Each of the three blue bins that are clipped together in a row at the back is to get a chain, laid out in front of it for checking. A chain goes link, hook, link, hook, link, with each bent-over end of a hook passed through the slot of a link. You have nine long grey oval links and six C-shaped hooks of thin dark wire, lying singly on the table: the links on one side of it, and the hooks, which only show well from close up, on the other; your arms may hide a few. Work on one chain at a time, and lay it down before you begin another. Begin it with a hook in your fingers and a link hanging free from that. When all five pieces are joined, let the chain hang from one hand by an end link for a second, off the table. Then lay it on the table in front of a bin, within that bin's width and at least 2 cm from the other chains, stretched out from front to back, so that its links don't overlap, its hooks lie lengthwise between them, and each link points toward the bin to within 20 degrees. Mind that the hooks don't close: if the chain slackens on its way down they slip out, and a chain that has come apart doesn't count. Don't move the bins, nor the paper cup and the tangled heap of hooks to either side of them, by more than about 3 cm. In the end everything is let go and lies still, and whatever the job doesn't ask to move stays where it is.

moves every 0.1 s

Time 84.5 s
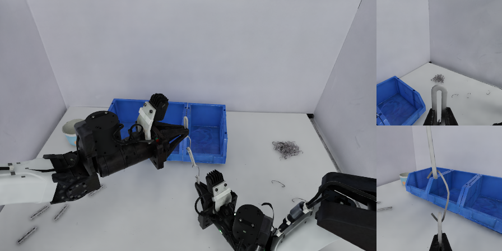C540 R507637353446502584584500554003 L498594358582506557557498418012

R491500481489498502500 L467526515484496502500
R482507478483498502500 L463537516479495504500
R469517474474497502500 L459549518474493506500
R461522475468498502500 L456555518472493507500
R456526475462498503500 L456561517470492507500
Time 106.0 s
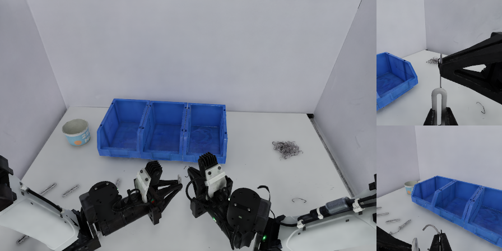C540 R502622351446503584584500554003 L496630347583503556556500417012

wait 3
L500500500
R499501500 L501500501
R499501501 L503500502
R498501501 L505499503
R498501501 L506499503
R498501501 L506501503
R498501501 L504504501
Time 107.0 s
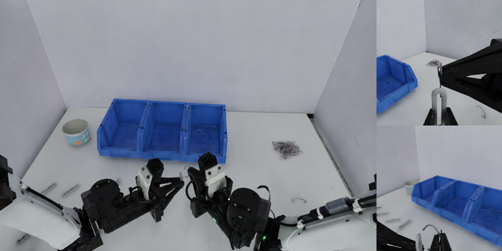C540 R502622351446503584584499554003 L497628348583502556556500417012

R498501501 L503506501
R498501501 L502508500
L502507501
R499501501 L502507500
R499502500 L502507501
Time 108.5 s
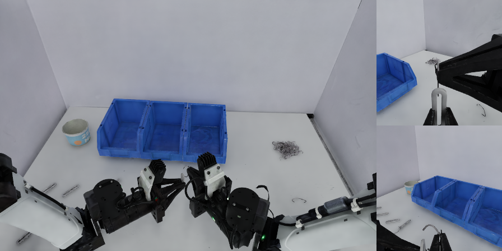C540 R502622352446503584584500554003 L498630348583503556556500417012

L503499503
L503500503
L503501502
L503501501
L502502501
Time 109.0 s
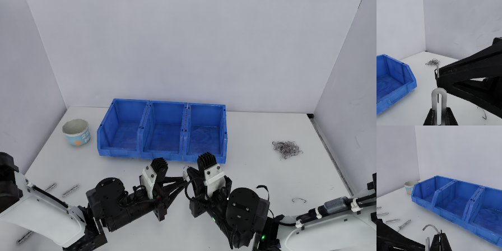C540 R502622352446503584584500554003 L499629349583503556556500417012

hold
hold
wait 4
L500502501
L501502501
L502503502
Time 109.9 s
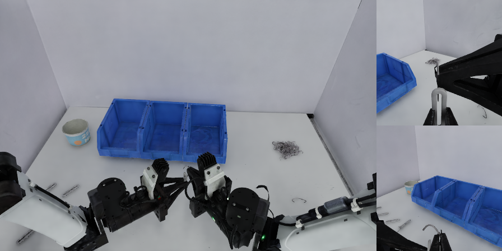C540 R502622352446503584584499554003 L500630349583504556556500417012

L502503501
L502502501
L501502501
L501500501
L501499501502499497500
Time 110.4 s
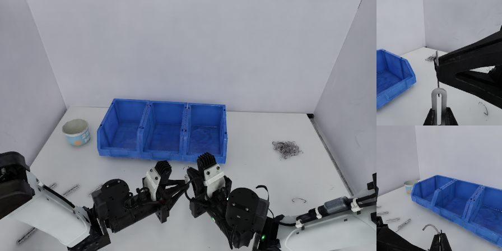C540 R502622352446504584584499554003 L500633349583506556556500417012

L501497500502500497500
L500496500502499497500
R500498499 L499496501
R500498499 L499496501
R500498499 L498496501
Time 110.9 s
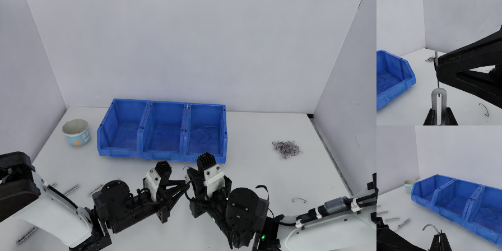C540 R502623352446504584584499554003 L501634350583505556556500417012

R500498499 L498496501
R500498499 L498496501
L498496501
L499497500
hold
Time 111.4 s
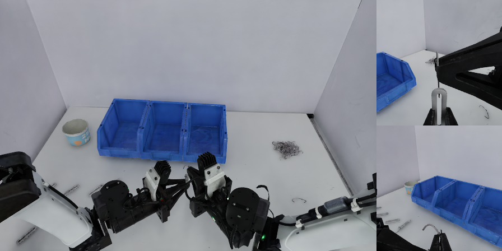C540 R502622352446503584584500554003 L501633350583503556556500417012

hold
hold
hold
hold
L500501499499501501512
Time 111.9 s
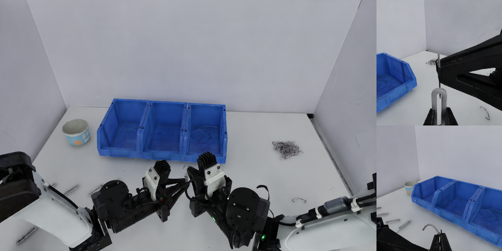C540 R502622352446503584584500554003 L500632350583502556556500417013

L499501499499501501512
L499501499499501501509
hold
hold
hold
L497501498
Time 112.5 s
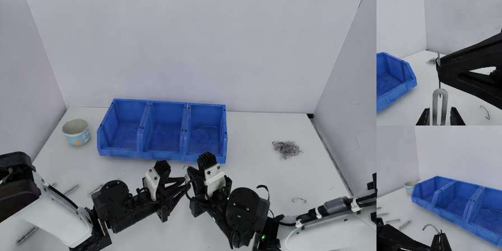C540 R502622352446503584584500554003 L500633350583503556556500417023

L496500496
L490499493
L485499491
L481500495499499503519
L480500499499498505519
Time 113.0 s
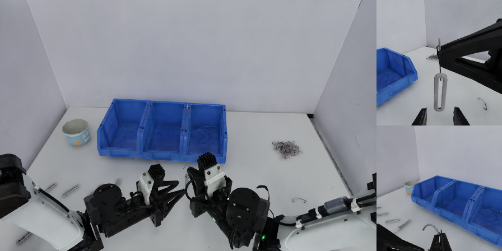C540 R502622352446503584584500554003 L496634347582506556556500417036

L480502513497495511512
L478509525495493517500
L479519539491491525500
L481524548488491530500
L480527551485491532500
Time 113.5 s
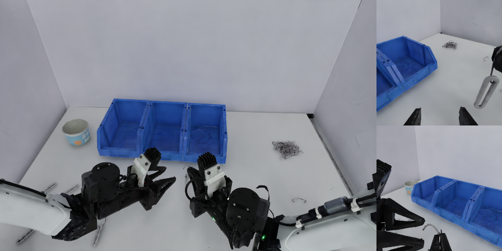C540 R502622352446503584584500554003 L488633360573524564565505424042

L474532548483492534500
L464538540480493535500
L459539534478494535500
L452541527475494534500
L448545521473495534500
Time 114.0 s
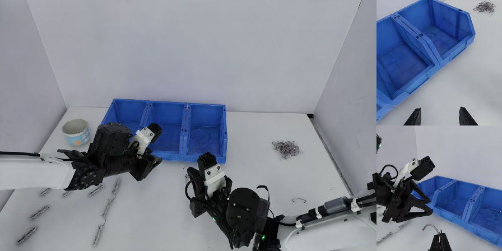C540 R502622352446503584584500554003 L476638378550558565572514432042

L442548511470496533500
L438546504469496531500
L435543496468497528500
L434539490468497526500
L433538483466498523500
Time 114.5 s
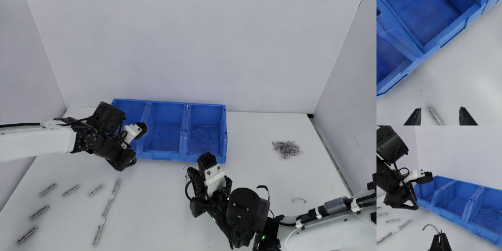C540 R502622352446503584584500554003 L453649383522587545573515434042

L433536477465498521500
L437535472465499519500
L441534468466499516500
L452533467470500513500
L460532469474500510500
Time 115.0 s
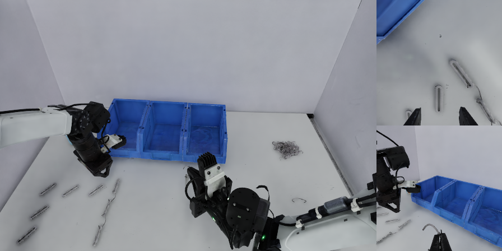C540 R502622352446503584584500554003 L432659377503599513575506435042

L473528476480501507500
L482524483486502504500
L490519488490502503500
L494515491493502502500
L496513491493501501500
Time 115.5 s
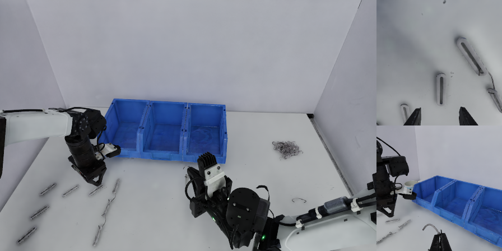C540 R502622352446503584584500554003 L427664374500600503575502434042

L496512491494501501500
L496511491494501501500
L496511491494501501500
L496511491494501501500
L496511491494501501500
L496510492494501501500
L497507492495500501500
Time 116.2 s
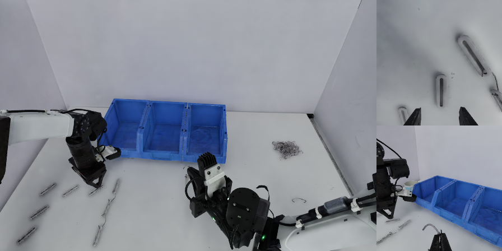C540 R502622352446503584584500554003 L426667373499600501575501433042

L498504494496500501500
L499500496
L500500497
hold
hold
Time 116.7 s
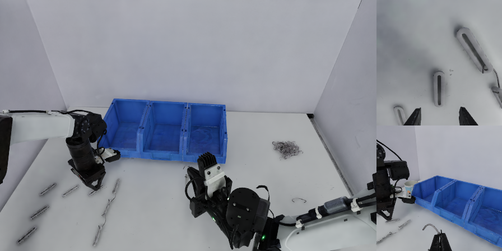C540 R502622352446503584584500554003 L426667372498600498575500433042

hold
L501499501
L501499502
L501499502
L501499502
L501499502
L501498502
L501498502
L501498502
L501498502
L501498502
L501499502
L500499501
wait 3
L501503500
L501506501
L503514501
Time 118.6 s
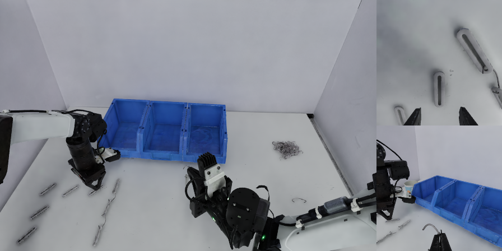C540 R502622352446503584584499554003 L426667372498600498575500433042

L503521501
L503524501
L502523500
L502518498
L501513497
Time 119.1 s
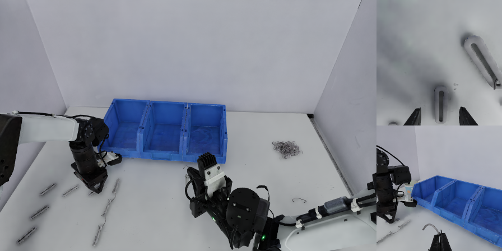C540 R502622352446503584584499554003 L426673373498600497575499434042

L501510497
L501509496
L501508496
L501508495
L501508495
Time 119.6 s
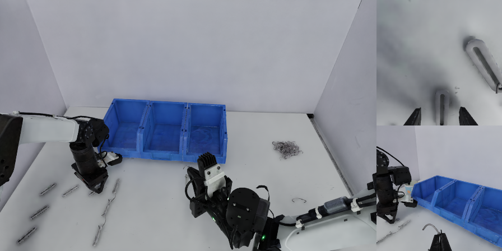C540 R502622352446503584584499554003 L426674373499600498575500434042

L501507495
L501504498
hold
L500501500501499500468
L500501500501500500468
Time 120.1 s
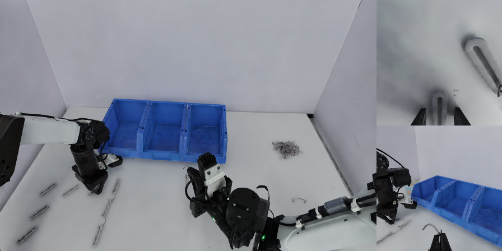C540 R502622352446503584584499554003 L426675373498600498575500434022

L500501499500500500479
L500501498
L500501497
L500501498
L500501498
L500501498
L500499498
L500496498
L503490499501500499500
L507483500503501498500
L518473503509502496500
L529463506514503493500
L544452511523504489500
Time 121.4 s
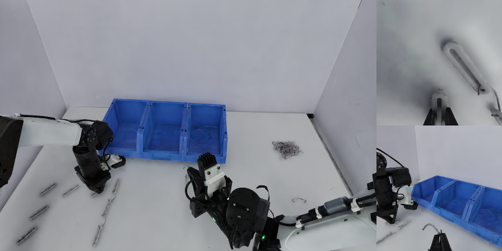C540 R502622352446503584584499554003 L431672371500600502573502432012

L555445519530504484500
L563444518535504480500
L568444517537504477500
L570444513537504473500
L571441511537504470500
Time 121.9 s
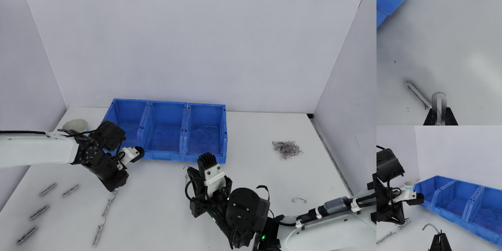C540 R502622352446503584584499554003 L453660370520592533568512428012

L569437505536504466500
L567433499536505464500
L563428490534506460500
L560424484533506458500
L552420476531507455500
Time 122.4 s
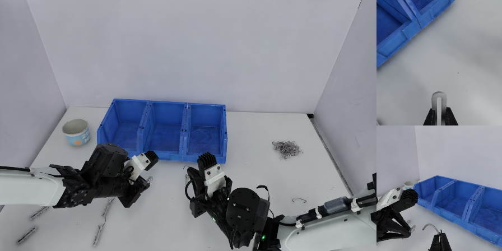C540 R502622352446503584584499554003 L473650360552566554564512424012

L546416469529508453500
L538416467527508453500
L533415468525508453500
L530419477521506457500
L527424485518505462500
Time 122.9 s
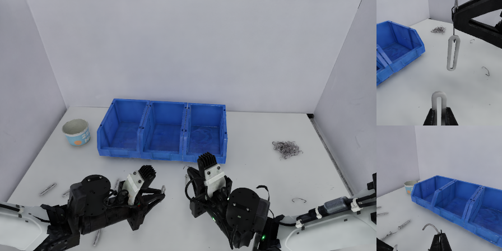C540 R502622352446503584584499554003 L486636344578528555557504418012

L526436499514502470500
L523451507511500477500
L519461512508498484500
L518461514507498486500
L515457513507498487500
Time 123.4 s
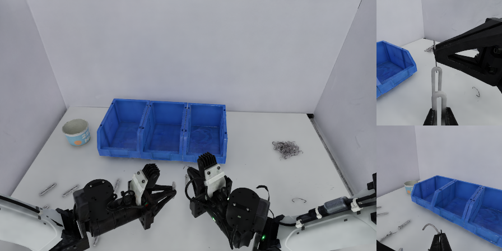C540 R502622352446503584584499554003 L493631344583514554554500416012

L511460511507498488500
L508466509506498490500
L506469508506498490500
L506469508506498490500
L506468508506498490500
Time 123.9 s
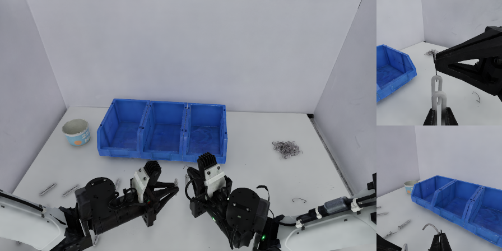C540 R502622352446503584584499554003 L494630344583512554554500416012

L505468508506498491500
L504470507505498492500
L502479505504498494500
L499489503502499497500
L499495501
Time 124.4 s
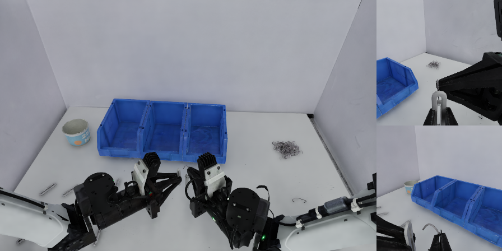C540 R502622352446503584584499554003 L496623346583503556556500417012

L499498500
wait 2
L499496500
L499493500
R501500500 L499487500
L500483500
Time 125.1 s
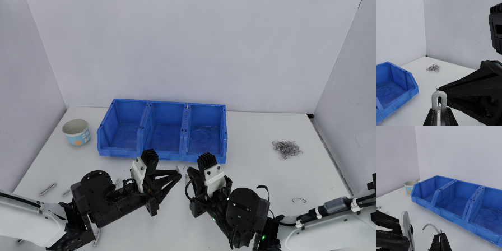C540 R502622352446503584584499554003 L495618346583500556556500417012

L502485500
L503489501498500503500
L505499502497500505500
L506508504496500506500
L505512504496500506500
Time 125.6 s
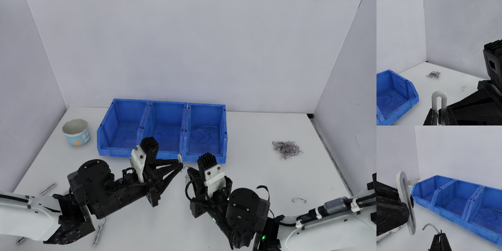C540 R502622352446503584584499554003 L497611347583498556556500417012

L504513503497500505500
L503513502497500504500
L503514501497500504500
L503514502497500504500
L503514502497500504500
L502514502497500504500
L502514502498500504500
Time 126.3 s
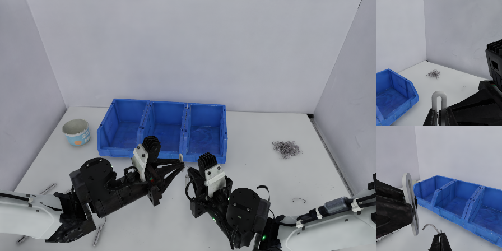C540 R502622352446503584584499554003 L497611347583500556556500417012

L502512501498500504500
L501507500
L500502500
L500499500
L500497500
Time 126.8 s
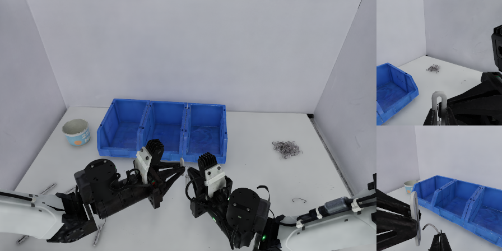C540 R502622352446503584584499554003 L498615348583504556556500417012

L500496499
L500497500
L499497500
L499497500
L500497500
L500497500
L500497500
L499498500
L499498500
L499498500
L500498499
L500498499
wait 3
L500498500
L501498501
L502498501
L503498502
L504498502
L503500502
L503502502
L503504502
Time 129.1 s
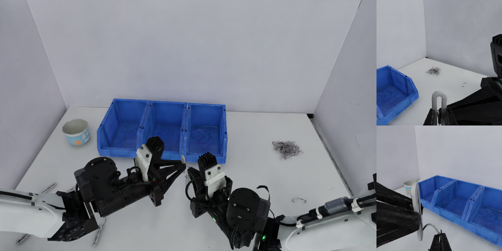C540 R502622352446503584584499554003 L498613348583502556556500417012

L503504502
L503505501
L502505501
L501506501
L501504501
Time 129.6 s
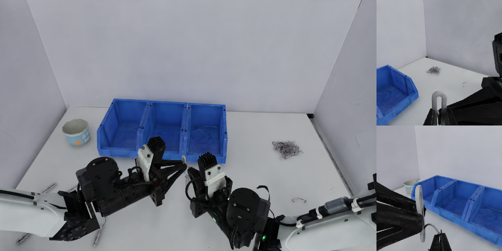C540 R502622352446503584584499554003 L499613348583503556556500417012

L501502500
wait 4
L500498500
L500497500
L500496501
L500495501
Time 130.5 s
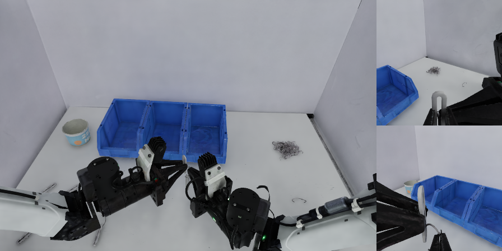C540 R502622352446503584584499554003 L499613349583503556556500417012

L501495501
L501496500
L501497500
L501498500
L501499500
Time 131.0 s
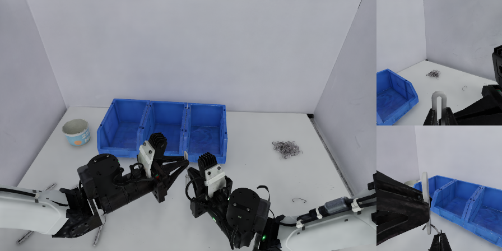C540 R502622352446503584584499554003 L500611349583501556556500417012

L500499500
L500498499
L499498499
L499498498
L499497499
